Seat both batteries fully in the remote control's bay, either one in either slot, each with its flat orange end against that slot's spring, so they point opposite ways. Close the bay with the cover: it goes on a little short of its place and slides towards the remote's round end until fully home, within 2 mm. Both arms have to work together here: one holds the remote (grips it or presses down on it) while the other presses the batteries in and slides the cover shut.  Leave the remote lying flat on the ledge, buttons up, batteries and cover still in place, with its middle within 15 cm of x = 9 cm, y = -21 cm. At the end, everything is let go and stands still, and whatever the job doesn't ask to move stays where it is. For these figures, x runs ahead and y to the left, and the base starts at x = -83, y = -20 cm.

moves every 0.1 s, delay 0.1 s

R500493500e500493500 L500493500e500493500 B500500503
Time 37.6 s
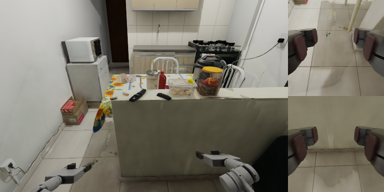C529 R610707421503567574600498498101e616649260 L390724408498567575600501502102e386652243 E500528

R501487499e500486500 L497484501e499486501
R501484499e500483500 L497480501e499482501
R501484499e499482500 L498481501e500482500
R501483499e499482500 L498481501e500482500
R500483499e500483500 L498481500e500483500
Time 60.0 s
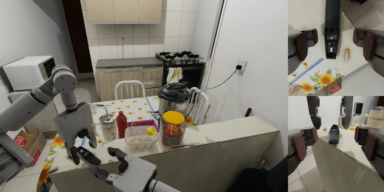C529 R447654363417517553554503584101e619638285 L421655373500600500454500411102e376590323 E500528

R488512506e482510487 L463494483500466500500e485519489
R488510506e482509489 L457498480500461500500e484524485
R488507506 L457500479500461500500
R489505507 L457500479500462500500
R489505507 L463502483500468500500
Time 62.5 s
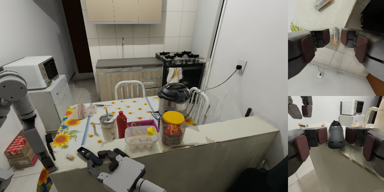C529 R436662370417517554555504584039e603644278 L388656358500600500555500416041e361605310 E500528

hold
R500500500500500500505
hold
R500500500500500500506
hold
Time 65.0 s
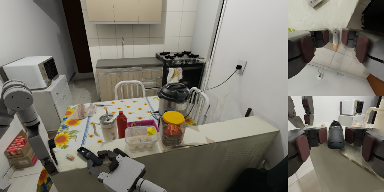C529 R436662370417517554555504583040e603644278 L388665357500600500555500416043e360610307 E500528

hold
hold
hold
hold
hold
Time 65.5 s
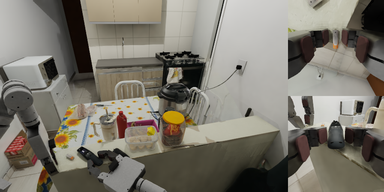C529 R436662370417517554555504583040e603644278 L388665357500600500555500416042e360610307 E500528

hold
hold
hold
L500500500501499500477
L501500500501499500476
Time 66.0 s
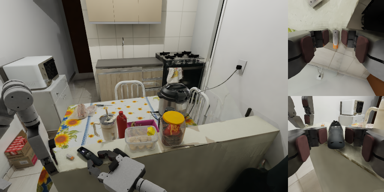C529 R436662370417517554555504583040e603644278 L388665357500600500555500416031e360610307 E500528

L501501500
hold
hold
L500501500
hold
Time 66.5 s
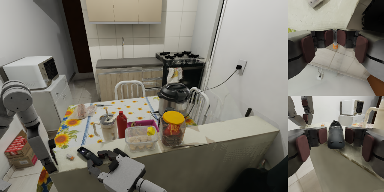C529 R436662370417517554555504583040e603644278 L388665358500600501555501417017e360611306 E500528

L500501500
L500502500
Le506505500
Le507505501
hold
L501498500
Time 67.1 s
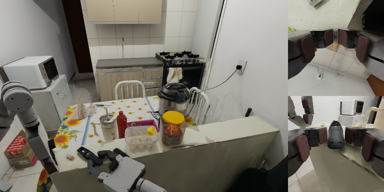C529 R436662370417517554555504583040e603644278 L388665358500600501556501417017e361612306 E500528

L502495500
L501491500
L501488500
L501485501
L500482501
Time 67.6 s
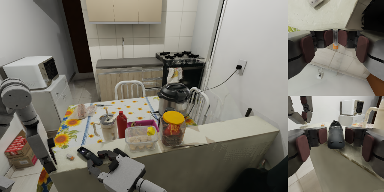C529 R436662370417517554555504583040e603644278 L388662357500600500555500417017e362610308 E500528

L500489501
L501497501
hold
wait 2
L503499502500503500500
L506497503500506500500
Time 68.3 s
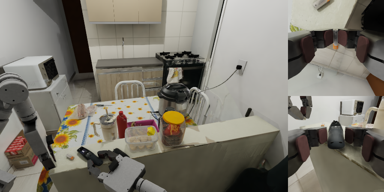C529 R436662370417517554555504583040e603644278 L388658357500600500555501416017e363607310 E500528

L511493506500511500500
L516491509500516499500
L521490512501520498500
L525490514501524497500
L529492516501527495500
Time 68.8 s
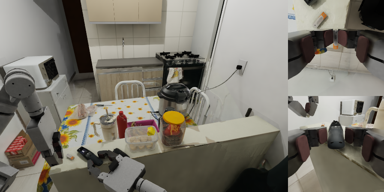C529 R436662370417517554555504583040e603644278 L397654362502600501528500404017e365602314 E500528

L531493518501529493500
L531495518500530492500
L531496518499530491500
L528497517498527492500
L526498516498524492500
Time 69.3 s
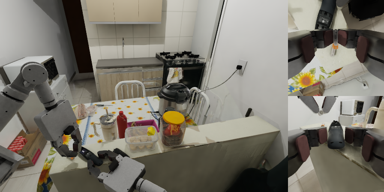C529 R436662370417517554555504583040e603644278 L414652371516599495471500404017e368592319 E500528

L521499513497520493500
L515500511496516494500
L505502506497508495500
L497504503497500496500e505498501
L497503502e505501501
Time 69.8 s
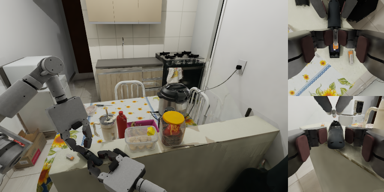C529 R436662370417517554555504583040e603644278 L422652377525596484445501417017e374582324 E500528

hold
hold
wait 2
L499502498
L497504497
L496506500
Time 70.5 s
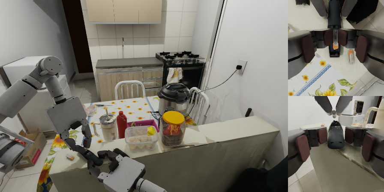C529 R436662370417517554555504583040e603644278 L421653377527595484445501417017e375583324 E500528

L495507503
L496505502
L497503501
L498502501e504504500
Le504505500
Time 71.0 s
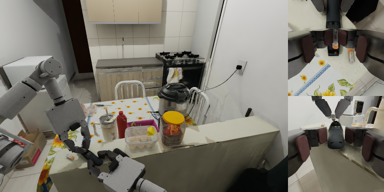C529 R436662370417517554555504583040e603644278 L419655378527595484445501416017e374584324 E500528

hold
hold
hold
L500502500
L499504501
L498505501
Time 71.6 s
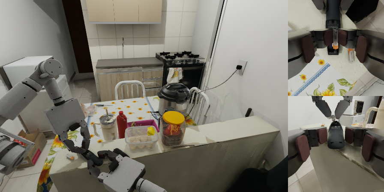C529 R436662370417517554555504583040e603644278 L419656378527595484445501416017e375584324 E500528

L496504501
L496502502
L497501503
L498501502e504502501
L498500502e505503500
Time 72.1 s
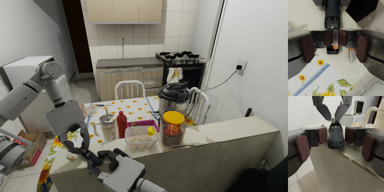C529 R436662370417517554555504583040e603644278 L417658379527595484445501416017e375585324 E500528

L499500501
L498500501
hold
hold
hold
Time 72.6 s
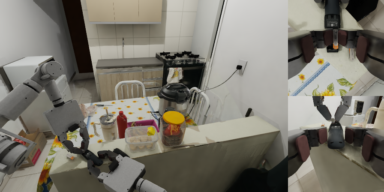C529 R436662370417517554555504583040e603644278 L416658379527595483445501416017e376585324 E500528

hold
L500499501501500501513
L500500500501500501513
L500499500
L500498500500500500506
L499495501501500501500
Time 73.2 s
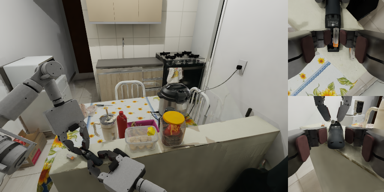C529 R436662370417517554555504583040e603644278 L416658380526595484445501416031e376585324 E500528

L498493501502500503500
L500493500505500508500
L503494498508500513506
L506495498510501516500e521522499
L507497497511501517500e526521499
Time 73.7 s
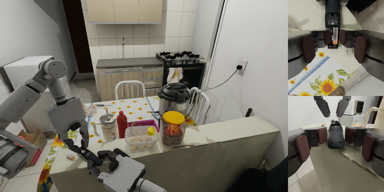C529 R436662370417517554555504583040e603644278 L416654380511599493446500416030e379588324 E500528

L508498497507501509500
L504500499502501502500
hold
hold
hold
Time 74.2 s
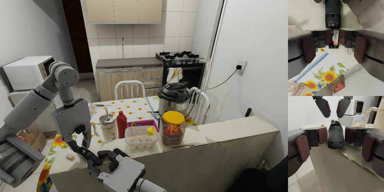C529 R436662370417517554555504583040e603644278 L418654379500600500445500416027e385593324 E500528

hold
L501499500500500500505
hold
hold
hold
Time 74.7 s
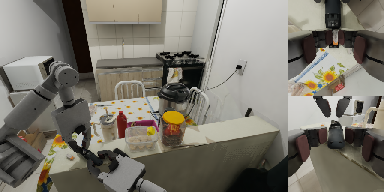C529 R436662370417517554555504583040e603644278 L418654379500600500445500416024e385593324 E500528

L498502501500500500488
L496504501500499500485
L498505501
L500505500500500500505
L500505500
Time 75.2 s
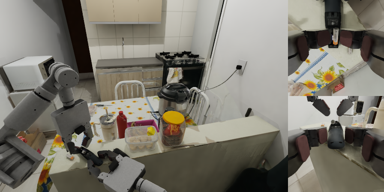C529 R436662370417517554555504583040e603644278 L417655379500600500446500416012e384594323 E500528

L500506500
L500506500
L499506500500500500505
L498505501500500500505
L499504501
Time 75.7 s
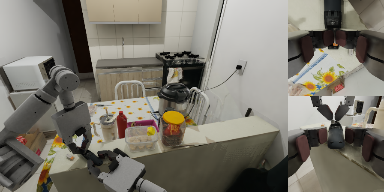C529 R436662370417517554555504583040e603644278 L417658379500600501446501416011e384595323 E500528

L499504500
L498504500
L499503501e504505499
L499503501e504505499
L501503500
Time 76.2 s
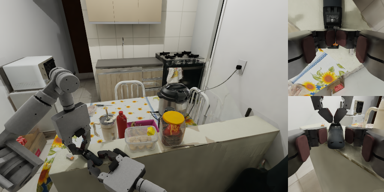C529 R436662370417517554555504583040e603644278 L416660380500600501446501416011e384597322 E500528

L500503499
hold
hold
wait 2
L500495500
L500490500
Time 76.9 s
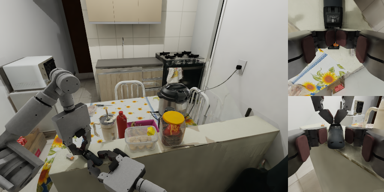C529 R436662370417517554555504584040e603644278 L416661380500600501446501416011e384597322 E500528

L501483500
L502478500
L501486501
L501496501
hold
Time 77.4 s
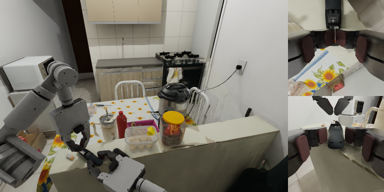C529 R436662370417517553555504584040e603644278 L416654380500600501446500416009e385593323 E500528

hold
L500500500500500500505
L500500500500500500505
L500500500500500500505
hold
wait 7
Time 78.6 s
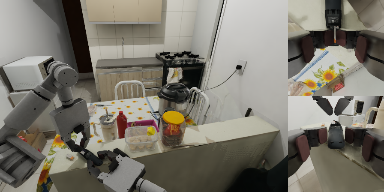C529 R436662370417517553555504584040e603644278 L416654380500600501446500416010e385593323 E500528

hold
hold
hold
hold
hold
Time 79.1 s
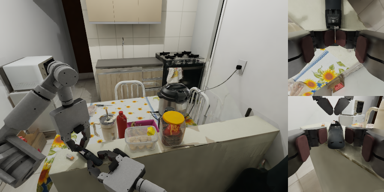C529 R436662370417517553555504584040e603644278 L416654380500600501446500416010e385593323 E500528

L500499500500500500505
hold
hold
hold
hold
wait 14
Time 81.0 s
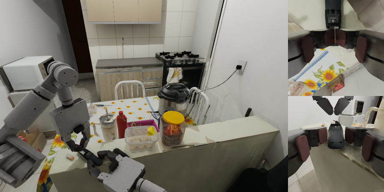C529 R436662370417517553555504584040e603644278 L416654380500600501446500416009e385593323 E500528

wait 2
L500500500500500500505
L500500500500500500505
L500500500500500500505
L500500500500500500505
L500500500500500500505
L490495499500498500540
L480489497500495500540
L471491496500492500540
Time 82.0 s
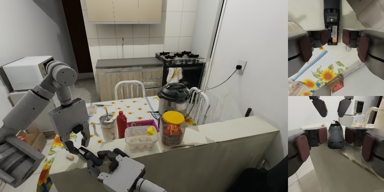C529 R436662370417517553555504584040e603644278 L413653379500600500448500415046e384593323 E500528

L466495495500490500540
L470503496500492500532
L476509498500494500515
L486511499500496500500
L494511500
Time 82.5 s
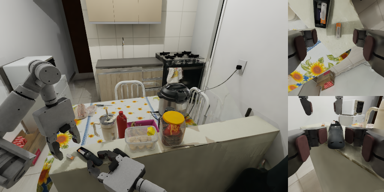C529 R436662370417517553555504584040e603644278 L399653377500600500460500408102e376595321 E500528

L498506499
hold
hold
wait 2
L498502500500502500460
L497504499500504499460
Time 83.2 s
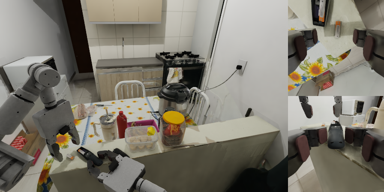C529 R436662370417517553555504584040e603644278 L398655377500600501460500408082e375597320 E500528

L497507498500504500480
L497509497500503500486
L498511498499502500516
L498512499499502500500
L499511500
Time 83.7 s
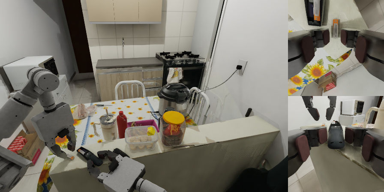C529 R436662370417517553555504584040e603644278 L397659376500600500455500411039e373599318 E500528

L499511500
L500509499
L500507499
L500504500
L500503500
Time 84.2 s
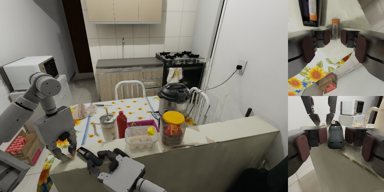C529 R436662370417517553555504584040e603644278 L397664376500600500454500411040e372602317 E500528

hold
hold
hold
hold
hold
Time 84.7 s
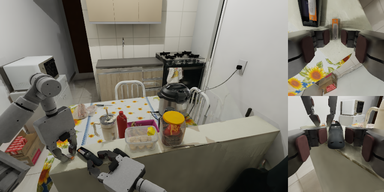C529 R436662370417517553555504584040e603644278 L397665376500600500454500411041e372602316 E500528

hold
hold
L500499501501500500478
L501499502501499500480
L501500501
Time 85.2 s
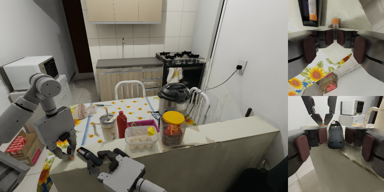C529 R436662370417517553555504584040e603644278 L397664377500600500454501411015e372602316 E500528

L500501499
L499501499
L499501500
L500501500
L500501500
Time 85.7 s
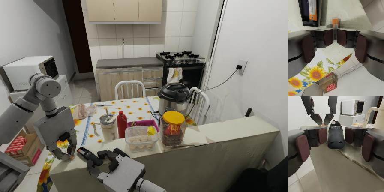C529 R436662370417517553555504584040e603644278 L397665377500600501455501411016e372603316 E500528

hold
L500501500
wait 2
L501498500
L502496500
L501491500
L500488499
L500484500
L500482501
L501489502
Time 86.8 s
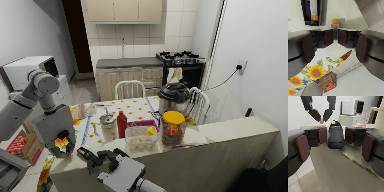C529 R436662370417517553555504584040e603644278 L396660376500600500455500411016e372600317 E500528

L501497501
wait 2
L501498501
L502497502
L503494504500501500500
L505491505500502500500
